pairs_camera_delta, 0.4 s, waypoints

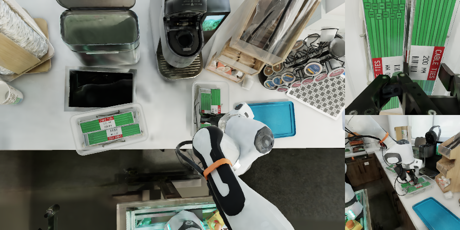R 142 0 861, -29 -20 94, -95 -3 -30, 48. Camera 891, 16 -6 -98

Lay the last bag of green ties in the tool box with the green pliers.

position x=-2 y=-5 z=+4 rotation rx=+0.0 ry=+0.2 rz=-0.1 grip=-40
